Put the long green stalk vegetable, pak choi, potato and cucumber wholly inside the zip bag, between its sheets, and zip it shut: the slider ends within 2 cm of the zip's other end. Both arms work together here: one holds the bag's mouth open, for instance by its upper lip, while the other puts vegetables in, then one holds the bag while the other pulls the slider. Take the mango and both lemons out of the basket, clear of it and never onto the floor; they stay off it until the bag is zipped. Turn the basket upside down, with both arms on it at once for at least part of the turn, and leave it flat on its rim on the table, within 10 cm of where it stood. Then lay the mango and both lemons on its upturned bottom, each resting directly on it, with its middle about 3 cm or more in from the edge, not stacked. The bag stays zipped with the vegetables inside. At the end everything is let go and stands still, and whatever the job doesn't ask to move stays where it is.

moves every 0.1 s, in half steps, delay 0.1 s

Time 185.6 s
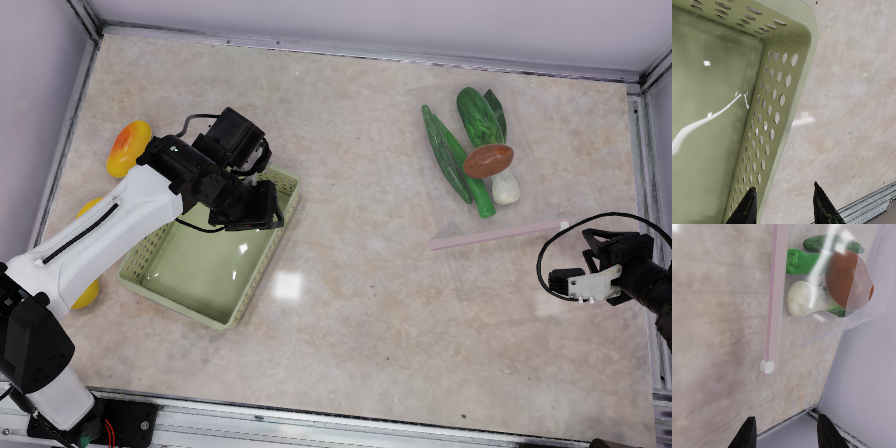C571 R603699312475569568477427565036 L474702320540592498591460491034

L423454517513526509500
R502502502 L422454520513524511500
R504500504 L420456522515524511500
R504498504 L418462520513524513500
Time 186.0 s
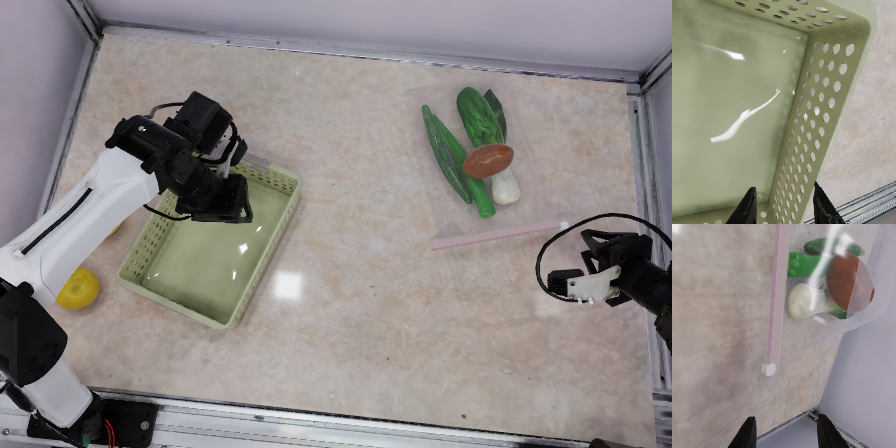C571 R602699312474569568477428565036 L461701322532594494593467483034

R504498504 L416468520513524513505
R504498504 L416468522513524515505
R504498504 L416470524513524515500
L416472524512524517500
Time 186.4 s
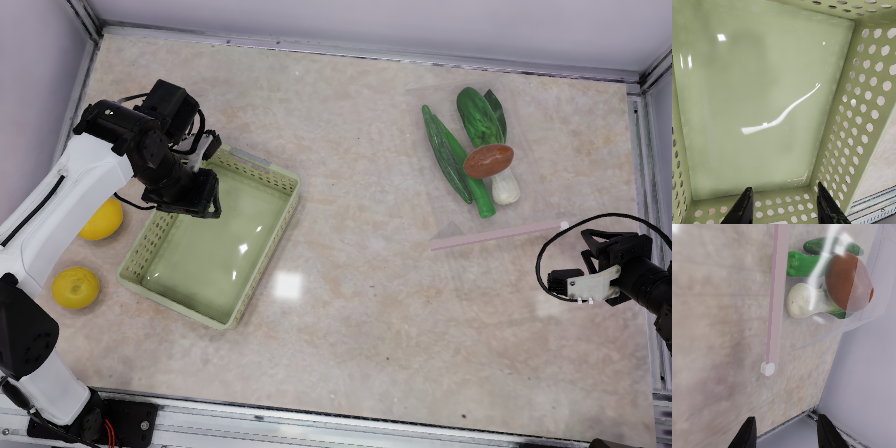C571 R602699312475568568477427564036 L447700324524597492593475475038

L442476520511518511500
L448484519509518509500
L454494519509516509500
L454496523507514509500
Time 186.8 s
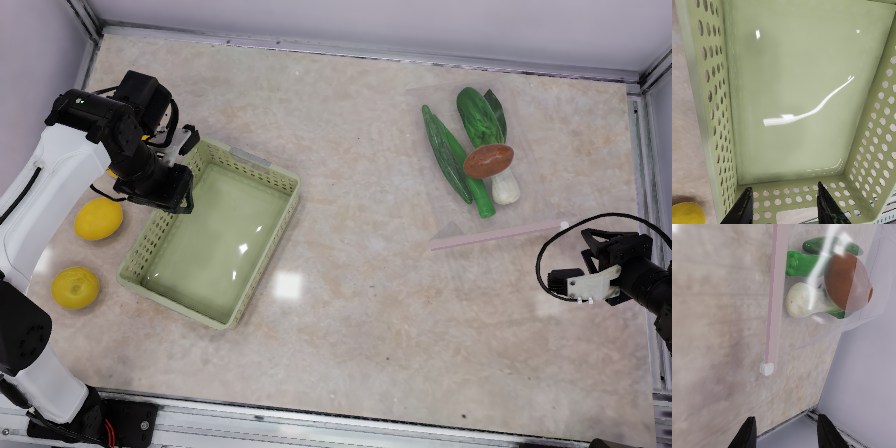C571 R602699312475568568477427564036 L437699326517598492593481468038

L464496522507510507500
L474502521507510505500
L480502522508508503500
L482502522508508501500
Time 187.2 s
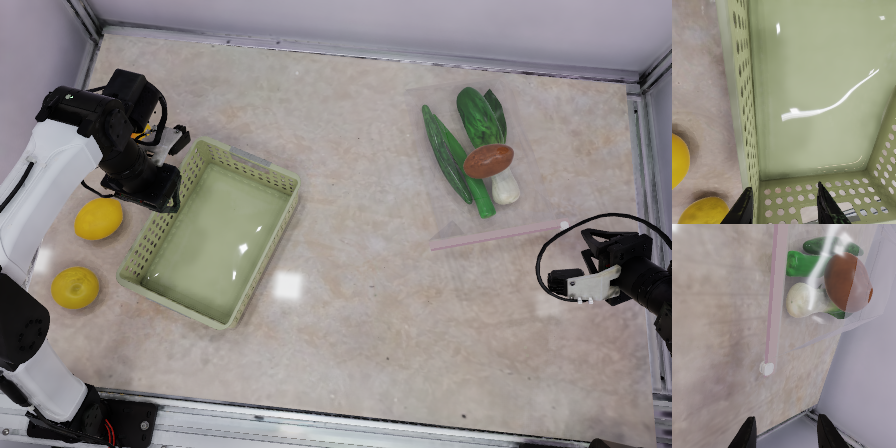C571 R602699312475568568476427564036 L432700327512599491592485464038

L482504522508506501500
L484508522508504501500
L488510521506504501500
L488512521506504501500
